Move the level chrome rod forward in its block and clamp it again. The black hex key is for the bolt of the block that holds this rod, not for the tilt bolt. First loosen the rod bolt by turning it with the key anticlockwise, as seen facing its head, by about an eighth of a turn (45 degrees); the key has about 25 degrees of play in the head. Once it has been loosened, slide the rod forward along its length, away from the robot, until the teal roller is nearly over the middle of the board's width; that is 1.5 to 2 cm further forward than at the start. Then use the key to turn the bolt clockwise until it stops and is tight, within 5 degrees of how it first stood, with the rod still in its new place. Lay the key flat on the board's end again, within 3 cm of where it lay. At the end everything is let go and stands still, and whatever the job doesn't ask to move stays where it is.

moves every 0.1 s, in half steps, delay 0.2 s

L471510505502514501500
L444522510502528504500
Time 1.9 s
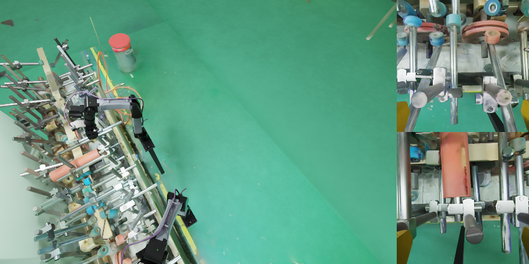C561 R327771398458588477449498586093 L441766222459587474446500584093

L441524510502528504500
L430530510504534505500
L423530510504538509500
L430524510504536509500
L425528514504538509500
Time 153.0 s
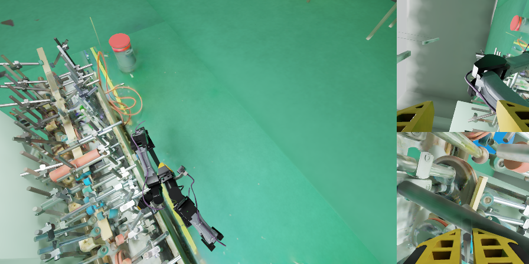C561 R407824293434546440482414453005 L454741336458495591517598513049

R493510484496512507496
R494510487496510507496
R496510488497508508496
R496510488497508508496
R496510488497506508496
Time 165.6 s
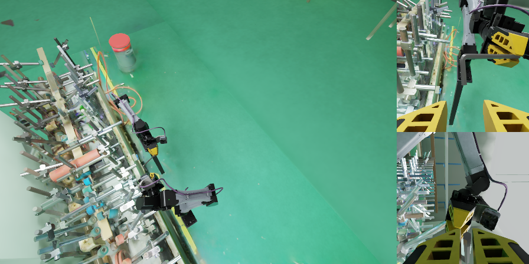C561 R440758357550476417495403525005 L432757326459528587586480547026

R499504497
R499504497
hold
hold
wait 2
L495502504
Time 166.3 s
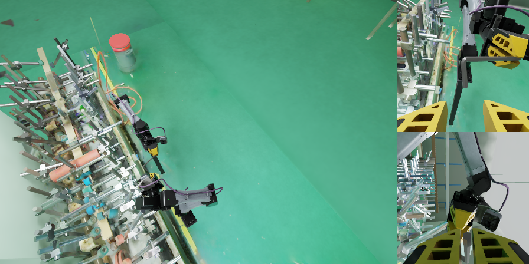C561 R440759356550477417496403525005 L432757326459528587586480547026

L495504508498498503500
L491506514
L491510514
L490514512499494502500
L488514511499492502500
L485516512499492502500
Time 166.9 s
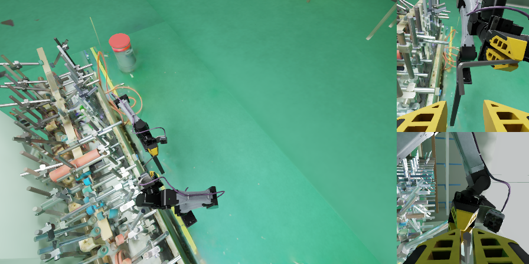C561 R440759356550477417496403525005 L432756329460528587587482546026

L484514511499492502500
L482512510499492502500
L485510505501492503500
L485510505501492503500
L487510506501492503500
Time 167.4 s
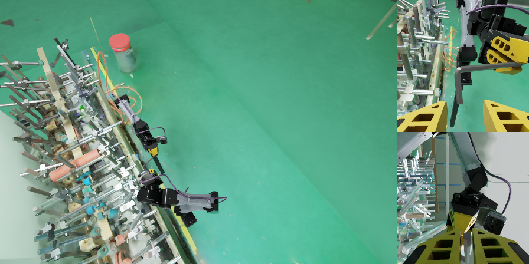C561 R440759356550477417496403525005 L430758332460528587587482546026

L486510510499494502500
L485512512498494503500
L484512511500494504500
L482514510501492503500
L485512505501492503500
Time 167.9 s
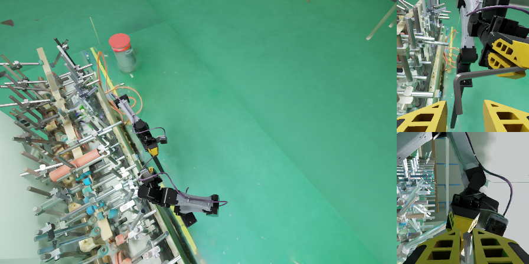C561 R440759356550477417496403525005 L429758334460528587587482546026

L487508501501492503500
L489506498501494503500
L492506497
L494508499
L494508499
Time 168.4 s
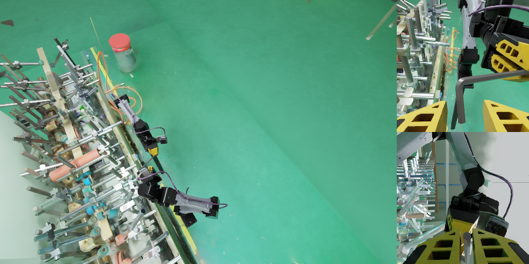C561 R440759356550477417496403525005 L428759335458528587586482547026

L497506498
hold
hold
hold
hold
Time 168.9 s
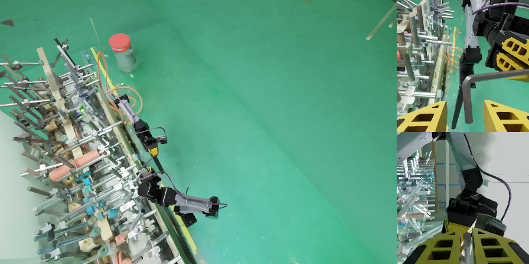C561 R440759356550477417496403525005 L427760335457528586585482549026

hold
L502500501500500500473
L505500503500500500473
L504500500500500500491
L504498500499500502495
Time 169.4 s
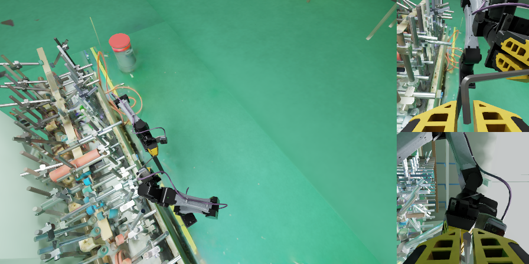C561 R440759356549477416496403525005 L427761335457528586585480549006

L503498502498502503495
L503498502498502503495
L504498500
L504498500
L503498502
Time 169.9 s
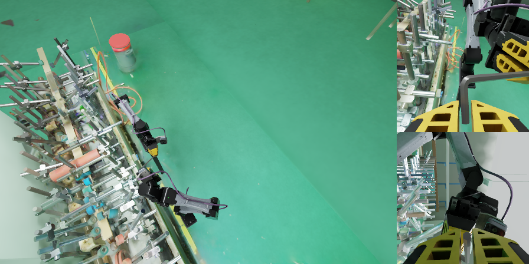C561 R440759356550477416496403524005 L427761335456528585584480550005

L503498502
hold
L504498500
L504498500
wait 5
R501496503
R501496503
R501496503501498498526
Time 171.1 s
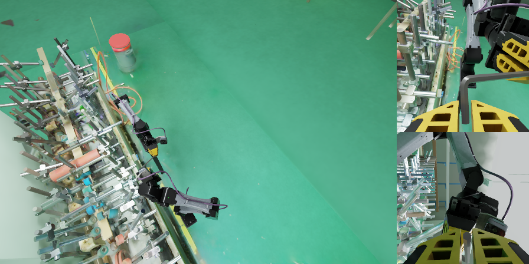C561 R440759356550477416497403525005 L427761335456528585585481550005

R499496502501500498526
R499494502499500497518
R496496500 L498498499505496492495
R496496500 L496498500506496490495
R496496500 L496498500505496492495
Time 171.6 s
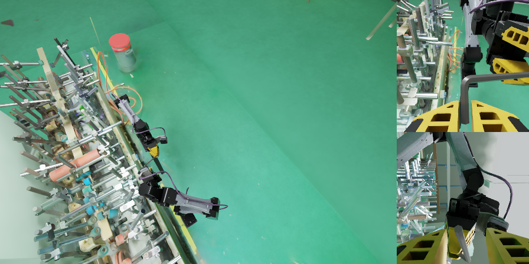C561 R441759356551477417495403523030 L428761336457528586587486548005

R497496498 L496498500505496492495
R497498498 L498496499503496495495
R497498498 L498496499
L497496498
L497498498
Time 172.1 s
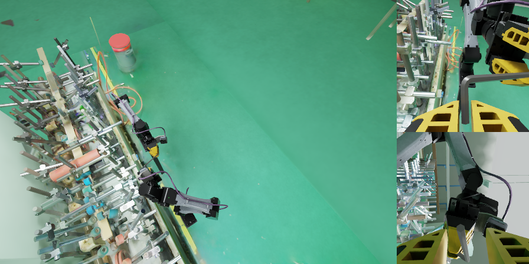C561 R440759357551477417494403524030 L428761336457528586586482548005

hold
hold
hold
R491502511
R483506523
R478512536
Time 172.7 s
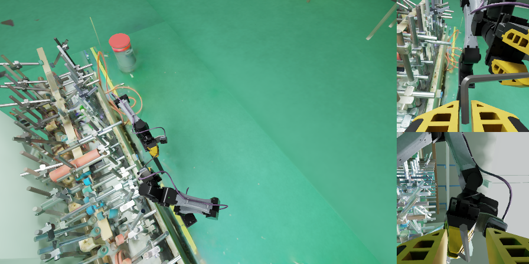C561 R440758357551476417495403525030 L428760336457528586586482548005

R479530537506500506500
R484548533511500509500 L485490486499494497495
R487558528514502511500 L472480473500490493495
R473556505518510513500 L459470453503484488495
R457548482518520513500 L450478448504484479495
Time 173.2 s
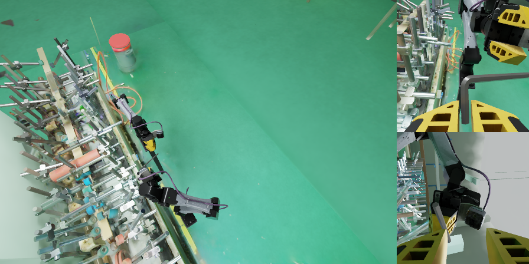C561 R434754366549468419490405531030 L427757334454527584584483552005

R445538468516528512500 L451488446504486472495
R439532462516532512500 L456496446505488470495
R438522468514530511500 L460500444507490469495
R435508471512530507500 L462506441510490469495
R455502481508520505500 L480510464509498475495
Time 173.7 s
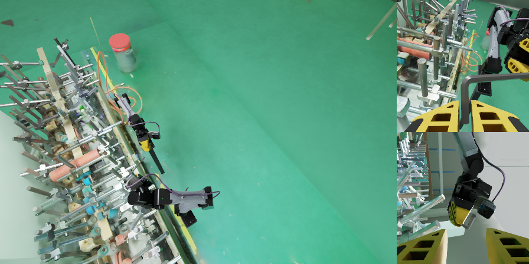C561 R424757363537473411498404528030 L414749320442531576571474565005

R456498484510520504500 L480520464510498476495
R450500482510522504500 L477530457513496472495
R436496478510528504500 L468526442514492474495
R454500483510520504500 L478524463514498478495
R457502485510518504500 L480534464514500478495
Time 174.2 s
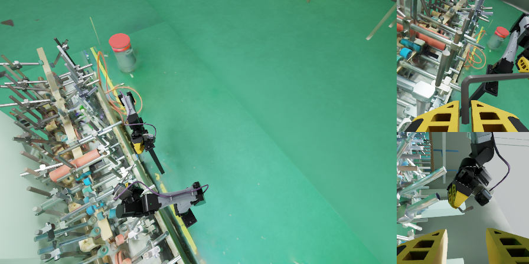C561 R412755359521475406503404527030 L405751308439537570560463571005

R453504480512520503500 L482538461515498476495
R439502476512526503500 L471540444516494475495
R461506480512518503500 L481534462516498479495
R483512485512508503500 L483538463516500479495
R499516490511502502500 L484540462517498480495
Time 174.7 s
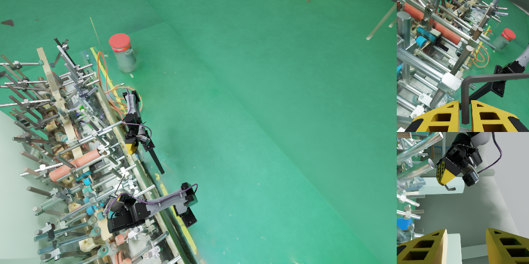C561 R401752357505475403508403525030 L398758297439542567549453573005

R501514491511500502500 L476546447519496477495
R500512493509500501500 L485542464517498480495
R498512492509500501500 L484542466519498481495
R501510494509500501500 L485544464519498481495
R500508496 L478552448519494477495
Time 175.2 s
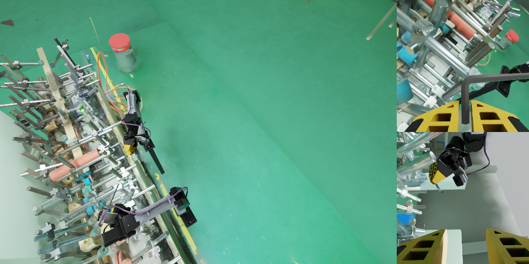C561 R401753356505478403508403522030 L393765288440545566540446574005

R501504498 L484544462520498479495
L486548465518498478495
L487548464518496478495
L481558451519494477495
L490552463518496478495
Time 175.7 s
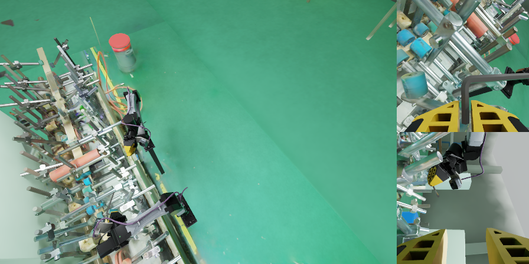C561 R401754356505482402509402519030 L387772278441547566532439573005

L490558463518496476495
L490558463518496476495
L483566452517494473495
L492560464518494476495
L494564468517494473495
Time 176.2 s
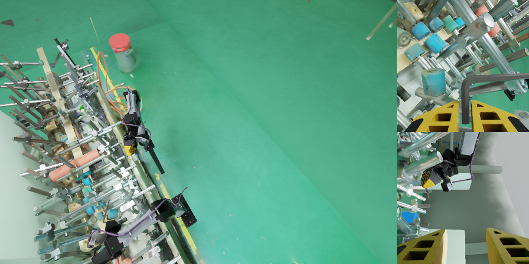C561 R401754356505481402509402519030 L382781268443550565523433571005

L492564467517494473495
L484574457519492470495
L494566468520492472495
L496572472522492469495
L493572474520492468495
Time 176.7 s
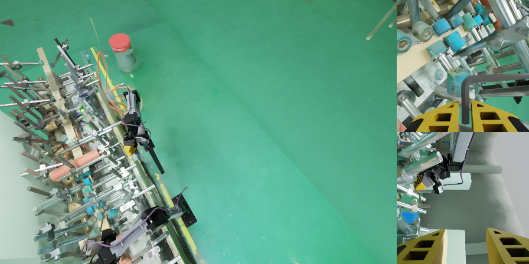C561 R401754356505481402509402519030 L377792259445554564514430570005

L485582467522490464495
L497572479521490466495
L501578484522490464495
L498580485521488463495
L489590479520488461495
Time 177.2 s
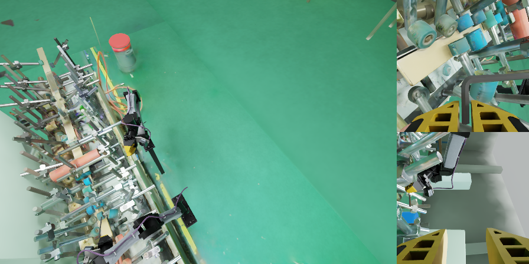C561 R401754356505481402509402519030 L372802253449558563503428569005

L497580489520490465495
L499586497519490462495
L501582506518492464495
L497582505515492465495
L503572511516494470495
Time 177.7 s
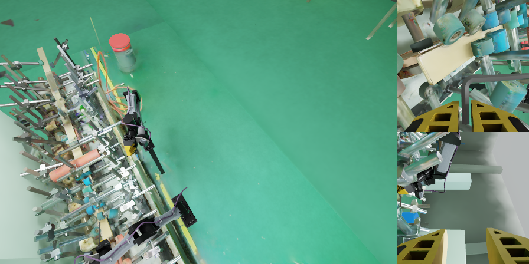C561 R401754356505481402509402519030 L368813247453563561489427567005

L504568519516494470495
L503560521514496474495
L503560518513496475495
L503558518512496477495
L507552516512496481495
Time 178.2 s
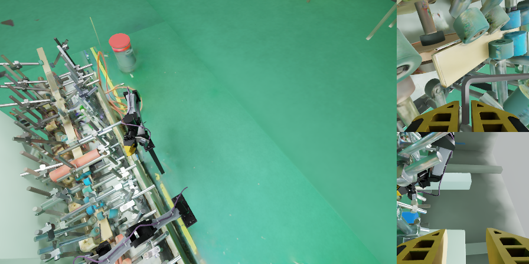C561 R401754356505481402509402519030 L367821247458567561479427565005

L507546516511498483495
L507548516512498481495
L509552520513498480495
L508554521513498480495
L508550521513498482495
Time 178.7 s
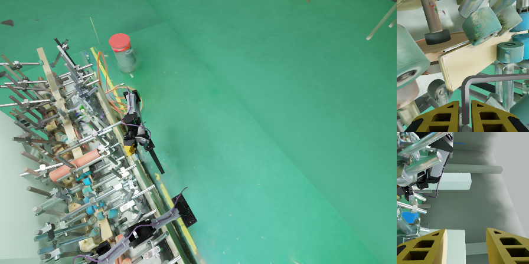C561 R401754356505481402509402519030 L366825247460569560475429565005

L509544520512498484495
L510542518514500485495
L513540517514500485495
L513538517514500485495
L513534520513500487495
